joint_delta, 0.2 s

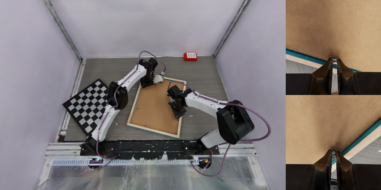R joints 31 88 49 -46 3 13, 195 -186 25, 10 2 -99, 31 -95 2, 7. L joints -35 150 143 -74 2 49, 431 26 27, 10 -11 -99, -99 -10 -9, 7. Camera -116 16 856, 50 2 -87, 0 -100 -2

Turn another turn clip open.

R476504488491497737493 L515513492529501226493
